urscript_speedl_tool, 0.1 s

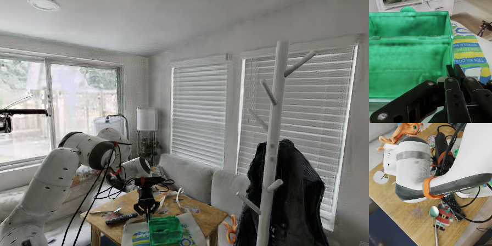R -153 570 862, 24 39 -89, -97 0 -26, 5. Camera 618, 0 13 99, 100 -3 0

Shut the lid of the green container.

speedl(in_tool([0.006, -0.001, -0.003, 0.01, -0.15, 0.00]), a=5)
rq_move(255)
